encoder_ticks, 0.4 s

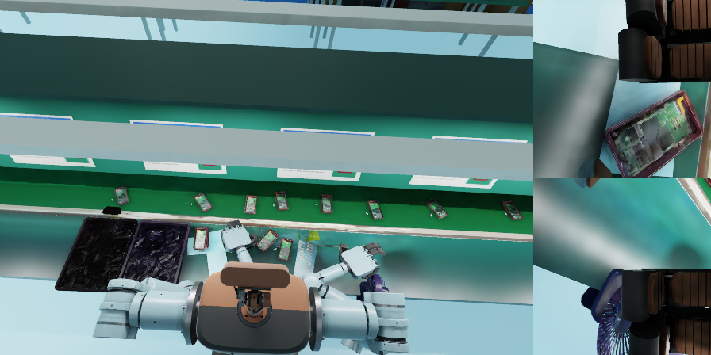R joints 104 -92 26 94 -83 -130 -113, 276 -418 130, -2 -3 -100, -3 100 -3, 145, tips -79 -43 124, -126 -204 92, -101 -217 86, -14 -82 62, 5 -92 53. L joints -94 -120 -42 46 -83 81 -94, 379 97 32, -15 1 -99, 68 72 -10, 124, tips -79 54 119, -108 193 102, -83 206 98, -12 82 61, 8 92 53. Camera -143 -18 1338, 57 0 -82, 4 -100 3
3228,1001,2345,3122,1103,567,766,145,-79,-43,124,-126,-204,92,-101,-217,86,-14,-82,62,5,-92,53,984,678,1574,2577,1109,2975,974,124,-79,54,119,-108,193,102,-83,206,98,-12,82,61,8,92,53

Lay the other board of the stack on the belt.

3228,1001,2345,3122,1103,567,766,145,-79,-43,124,-126,-204,92,-101,-217,86,-14,-82,62,6,-92,53,975,682,1585,2559,1099,2980,961,128,-79,54,119,-108,193,102,-83,205,98,-12,82,61,8,92,53
